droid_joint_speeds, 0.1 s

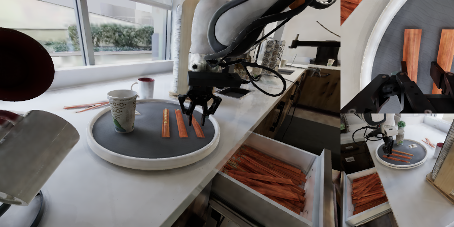R joints 1 13 -4 -121 1 135 54, 573 -33 254, 1 0 -100, 86 51 1, 40. Camera 432 448 498, 41 -82 -40, -89 -46 4

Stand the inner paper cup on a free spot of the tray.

[0.00, -0.03, 0.09, 0.20, -0.05, -0.10, -0.56, 0.37]
